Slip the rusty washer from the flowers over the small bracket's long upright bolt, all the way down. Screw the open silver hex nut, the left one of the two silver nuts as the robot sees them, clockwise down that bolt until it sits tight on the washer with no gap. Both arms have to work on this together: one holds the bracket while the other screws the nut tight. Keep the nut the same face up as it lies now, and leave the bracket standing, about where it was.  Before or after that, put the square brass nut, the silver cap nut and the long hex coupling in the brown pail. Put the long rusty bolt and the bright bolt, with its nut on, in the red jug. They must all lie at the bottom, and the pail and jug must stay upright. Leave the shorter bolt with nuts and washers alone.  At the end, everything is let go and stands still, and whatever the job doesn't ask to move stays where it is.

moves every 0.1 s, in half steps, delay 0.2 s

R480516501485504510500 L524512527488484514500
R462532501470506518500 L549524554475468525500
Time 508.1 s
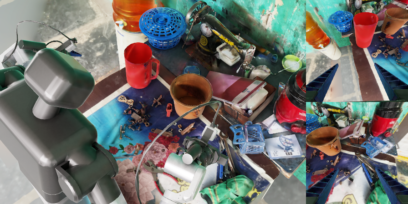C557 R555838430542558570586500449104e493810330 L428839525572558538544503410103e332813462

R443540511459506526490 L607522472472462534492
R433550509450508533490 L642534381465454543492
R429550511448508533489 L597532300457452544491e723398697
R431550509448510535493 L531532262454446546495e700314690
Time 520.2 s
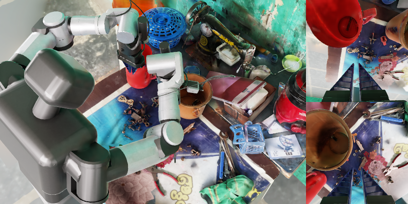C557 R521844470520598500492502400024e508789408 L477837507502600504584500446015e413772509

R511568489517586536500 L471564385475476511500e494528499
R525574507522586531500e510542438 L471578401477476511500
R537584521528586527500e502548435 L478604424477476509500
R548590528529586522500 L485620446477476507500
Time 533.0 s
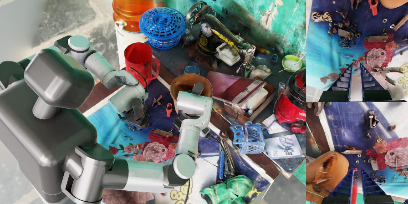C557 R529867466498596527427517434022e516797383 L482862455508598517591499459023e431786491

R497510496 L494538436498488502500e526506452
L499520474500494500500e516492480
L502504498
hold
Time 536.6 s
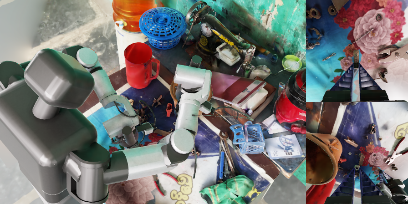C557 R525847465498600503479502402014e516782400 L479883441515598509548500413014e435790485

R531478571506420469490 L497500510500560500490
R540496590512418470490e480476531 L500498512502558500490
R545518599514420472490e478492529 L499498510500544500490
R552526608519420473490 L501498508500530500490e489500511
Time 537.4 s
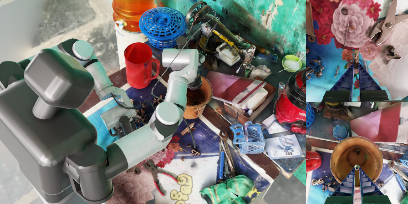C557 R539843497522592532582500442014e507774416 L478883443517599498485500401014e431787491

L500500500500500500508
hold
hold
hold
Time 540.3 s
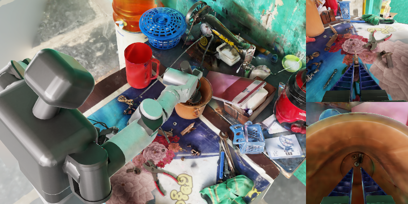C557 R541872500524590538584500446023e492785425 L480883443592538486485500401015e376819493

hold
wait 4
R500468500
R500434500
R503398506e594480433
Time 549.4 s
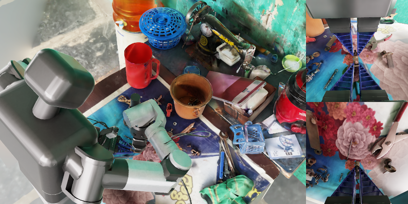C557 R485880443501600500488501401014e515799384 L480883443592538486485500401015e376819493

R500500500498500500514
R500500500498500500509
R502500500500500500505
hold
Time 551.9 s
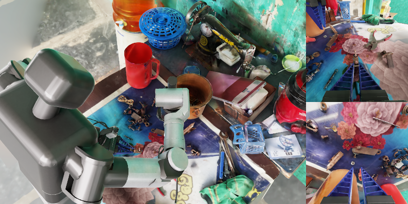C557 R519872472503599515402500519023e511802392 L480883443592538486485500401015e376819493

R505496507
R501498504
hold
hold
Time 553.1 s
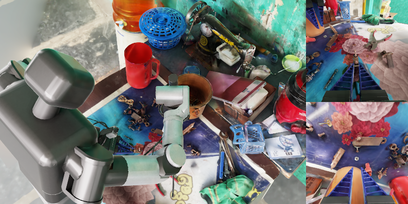C557 R523873476506598517406500534023e509802395 L480883443592538486485500401015e376819493

R500542500
R502528498
R502516498
R499514496
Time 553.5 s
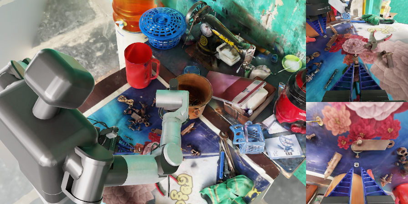C557 R523881477506598516406500534023e507804397 L480883443592538486485500401015e376819493

R500508498
R498506498
R500504498500500500485
R500502498500500500485
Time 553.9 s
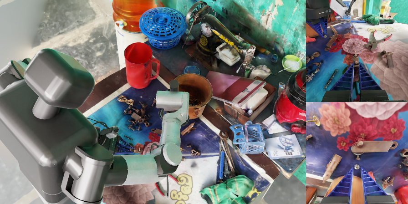C557 R523883477506598516406500534023e506805397 L480883443592538486485500401015e376819493

R500502498500500500492
hold
hold
hold
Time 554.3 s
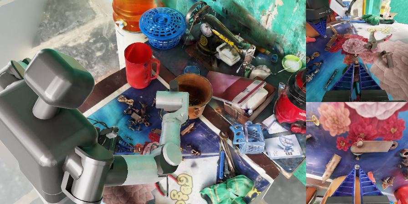C557 R523883477506598517406500534013e506805397 L480883443592538486485500401015e376819493

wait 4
R499482496
R499462494
R474444485502466500490
R452438472502430500490
R439454453502412500504
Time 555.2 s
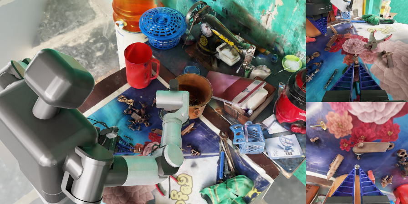C557 R522879475505599516404500530013e508804394 L480883443592538486485500401015e376819493

R430466447502406500500
R425474439500404500490
R423474439500402500490e508498469
R423478437500404500504e505502477
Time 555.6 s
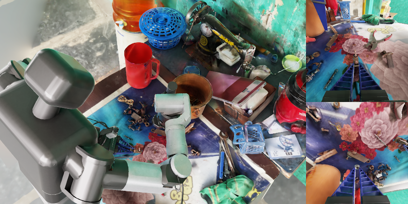C557 R509870464494599516406500465013e514801384 L480883443592538486485500401015e376819493

R421478438502404502500
R425482435500404500490
R425486433500406500490
R453504464502442500504
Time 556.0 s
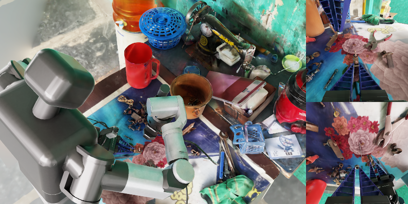C557 R493866450485599508454500411013e516800379 L480883443592538486485500401015e376819493

R482522488500480500500
R494522499
R496514503500498500490
R499506504e504492501
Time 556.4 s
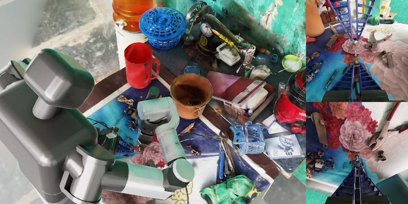C557 R485869443483599502487499401013e516800379 L480883443592538486485500401015e376819493

R498500502502498502504e506490499
R503496504
R499496504502500500490
R497496504
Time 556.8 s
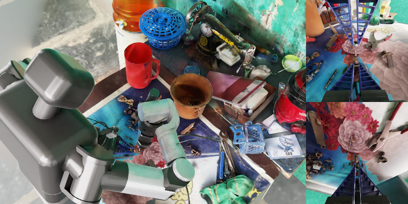C557 R485870443483598502487499401013e516799379 L480883443592538486485500401015e376819493

R499496504500498500504
hold
R500498502500500500490
hold
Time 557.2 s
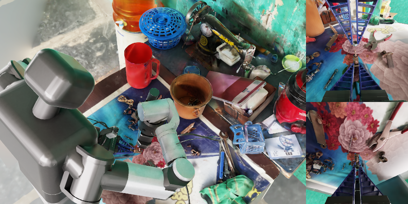C557 R485870443483598502487500401013e516799379 L480883443592538486485500401015e376819493

R500500500500500500504
R498504498
R498508498500500500490
R496512499
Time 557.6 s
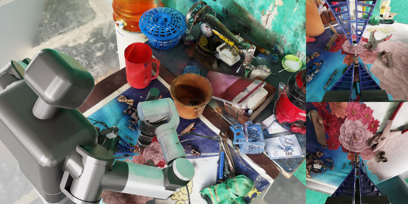C557 R485870443483598502488500401013e516799379 L480883443592538486485500401014e376819493

R496514499500500500504
R498514498
R500512498500500500490
R500512500
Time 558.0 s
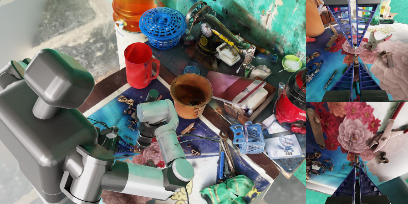C557 R485872443483598502487500401013e516800379 L480883443592538486485500401014e376819493

R498512500500500500504
R498512500
R500512500500500500490
R500510500
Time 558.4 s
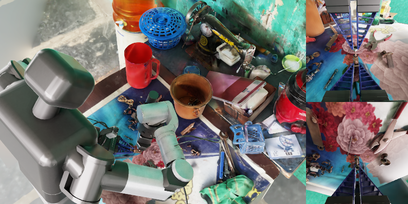C557 R484874443483599502487500401013e516801378 L480883443592538486485500401014e376819493

R500508498500500500504
R500504500
R500502500500498500490
hold
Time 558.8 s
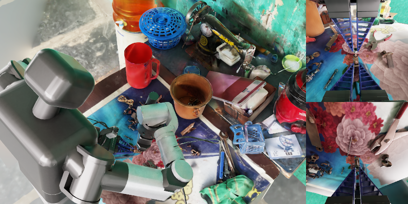C557 R485875443483599503487500401013e515801378 L480883443592538486485500401014e376819493

R500502500500500500504
hold
R500502500500478500490
R500504500500456500490
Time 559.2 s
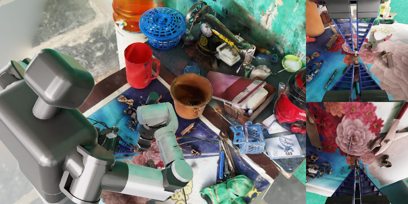C557 R485876443483599503487500401013e515801379 L480883443592538486485500401014e376819493

R500504500498438500504
R502506500498426500500
R502506500498424500490
R502506500500426500490
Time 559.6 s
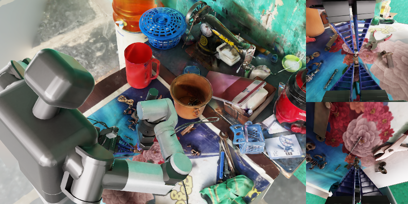C557 R485876443483598496525501403013e515800385 L480883443592538486485500401014e376819493

R502506500500424498504
R502506498500424498500
R502504500500424498490
R502506500500424498490
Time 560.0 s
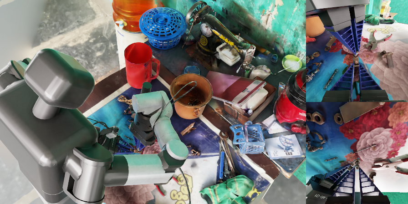C557 R485878443488598487574501433013e513798394 L480883443592538486485500401014e376819493

R502506500500424500504
R502506500498424500500
R502504500500422498490e494476529
R500504500500422498490e497476525
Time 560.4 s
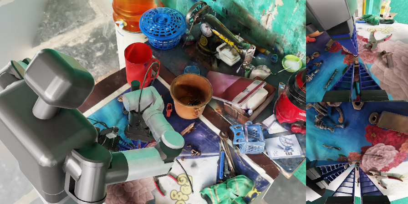C557 R485879443497598483599501485013e510796401 L480883443592538486485500401014e376819493

R498504500500440500504
R498504500500460500500
R498502500500500500490
R498502500500532500490
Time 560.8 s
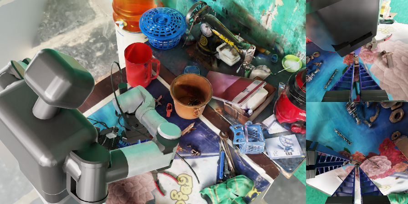C557 R485880442506598483594500534013e510792405 L480883443592538486485500401014e376819493

R498502500500554500504
R498502500500564502500
R498502502500566502490e510500485
R498502502502568500490e510500483
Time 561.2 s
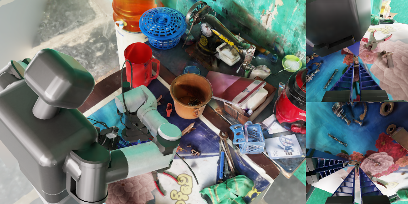C557 R485880442502598482600499508013e510793404 L480883443592538486485500401014e376819493

R498502502502566500504
R498500502500566502500
R498500502500568502490
R498500502502568502490
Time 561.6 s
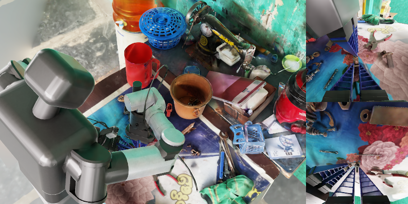C557 R485880442494598484591499459013e512794400 L480883443592538486485500401014e376819493

R498500502502566502504
R498500502500566500500
R498500502500566500490
R498500500502564502490
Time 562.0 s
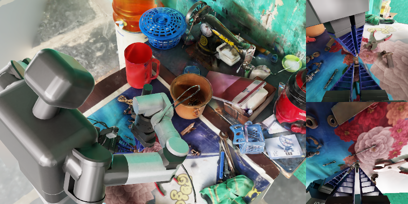C557 R485880443486598489559499419013e514796393 L480883443592538486485500401015e376819493

R498500500502566502504
R498500500502566500500
R498500500502566500500e496526452
R498500500502566502500e494528452
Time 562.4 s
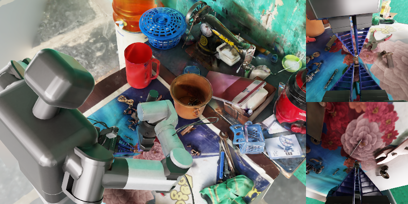C557 R485880443483598497512499401012e516798384 L480883443592538486485500401015e376819493

R498500500500550502500
R498500500500532500490
R500500500500516500490
hold
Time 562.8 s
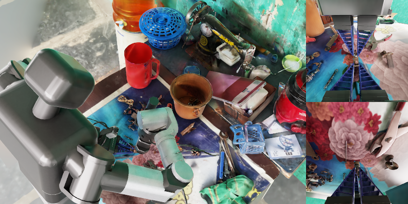C557 R485880443484599505471500404013e515801377 L480883443592538486485500401015e376819493

hold
hold
R500500502502502502514
R500500502500502500514
R500500500500500500510
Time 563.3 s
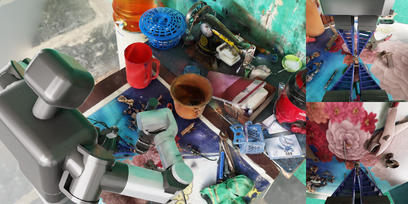C557 R485880443484598506467500406015e515802376 L480883443592538486485500401015e376819493

hold
hold
hold
hold
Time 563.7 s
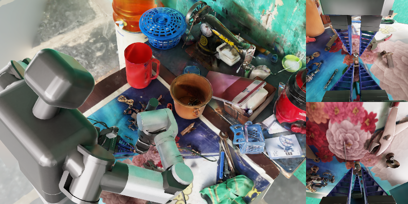C557 R485880443483598506466500406026e516802375 L480883443592538486485500401015e376819493

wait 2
R500482500 L500500500500500500516
R500462500 L500500500500500500516
R503442504 L500500500500500500512
R503434504
R503446504 L500490500
R503462504 L500478500
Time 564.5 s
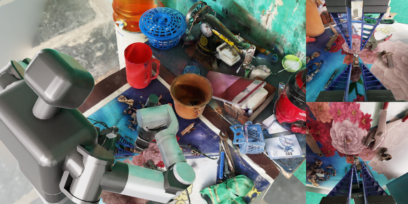C557 R484872443483598505466499406026e517799375 L480883443592538486485500401029e376819493

R502480502 L500466502
R502492502 L500462500
L502468500
L500476500
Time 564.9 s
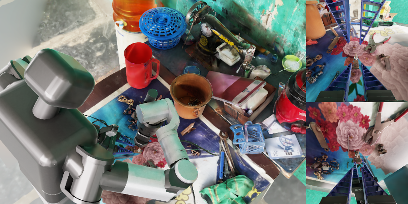C557 R485865443483598506466500406026e519796376 L480878443591538486485500401029e376817495

L498490502
hold
hold
hold
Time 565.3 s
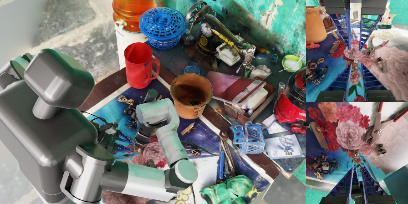C557 R485865443483598506466500406026e519796376 L480874443592538486485500401029e376816497

hold
hold
hold
hold
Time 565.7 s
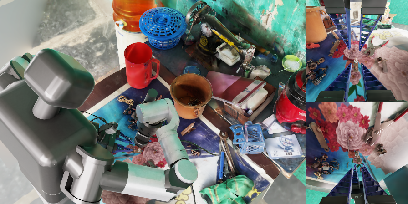C557 R485865443483598506466500406026e519796376 L480874443592538486485500401029e376816497

hold
hold
hold
hold
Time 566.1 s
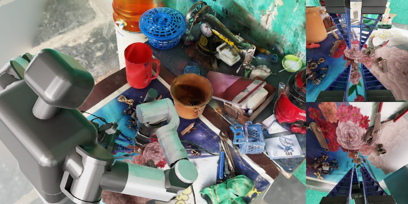C557 R485865443483598506466500406026e519796376 L480874443592538486485500401029e376816497

hold
hold
hold
hold
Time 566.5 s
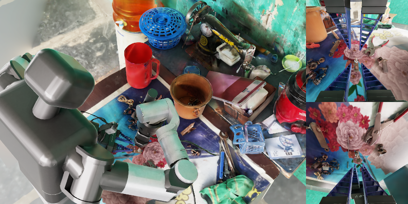C557 R485865443483598506466500406026e519796376 L480874443592538486485500401029e376816497

done
